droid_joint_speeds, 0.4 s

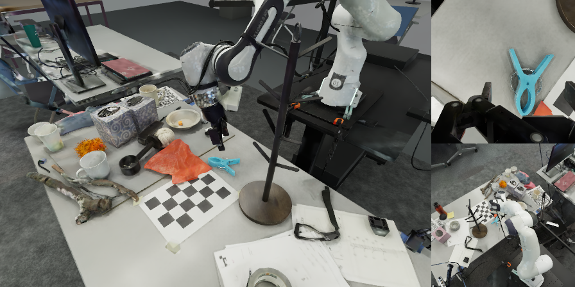R joints -20 41 2 -99 15 125 28, 587 -148 101, -15 29 -94, 83 55 4, 87. Camera 1091 308 657, -55 -54 -64, -71 71 0

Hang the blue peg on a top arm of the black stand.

[0.01, 0.02, 0.01, 0.04, 0.02, -0.03, 0.08, 0.00]
